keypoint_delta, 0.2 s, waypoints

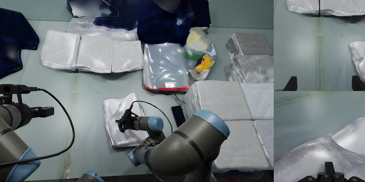R -29 1008 299, -66 70 25, 36 0 93, 0. L -317 616 222, -2 88 48, 100 -1 5, 87. Camera 1051, 8 89 46, 100 -9 0

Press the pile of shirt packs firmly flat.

R502494491502501498502501498
